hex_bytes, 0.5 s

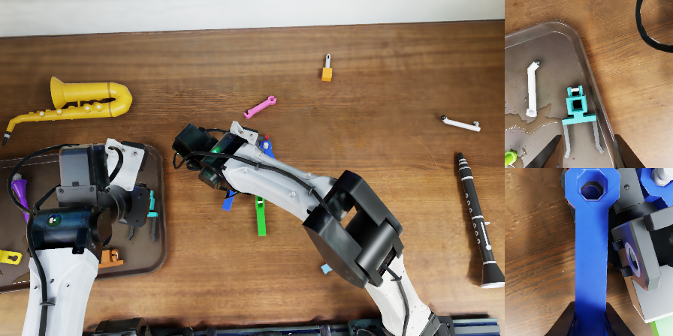R -35 850 314, 11 94 32, 96 -2 -27, 16. L -211 717 229, 8 87 48, 98 1 -19, 31. Camera 890, 0 93 36, 100 0 0

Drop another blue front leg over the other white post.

7E07F48277E17EB7E9FEF800800800800800800A8E
